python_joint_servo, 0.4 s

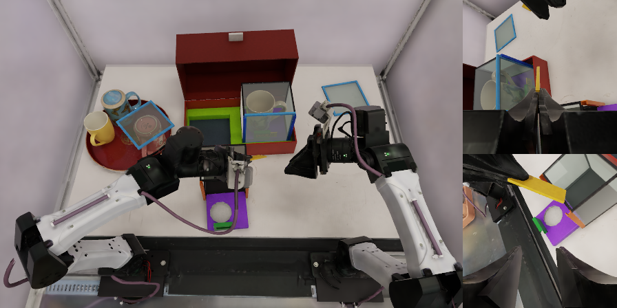R joints 11 60 64 -50 -58 -8, 188 -125 283, 20 91 -37, 76 -38 -52, 40. L joints -53 65 58 -11 22 48, 200 -21 284, 22 -92 -34, -79 4 -61, 4. Camera -174 9 981, 49 2 -87, 1 -100 -1
right.servo_j([0.186, 1.039, 1.112, -0.879, -1.017, -0.133])
right.gripper.move(0.040)
left.servo_j([-0.917, 1.143, 1.010, -0.188, 0.383, 0.833])
left.gripper.move(0.004)

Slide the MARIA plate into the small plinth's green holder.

right.servo_j([0.110, 0.817, 0.901, -0.691, -1.223, -0.724])
left.servo_j([-0.712, 1.172, 0.846, 0.305, 0.948, 0.273])
left.gripper.move(0.000)
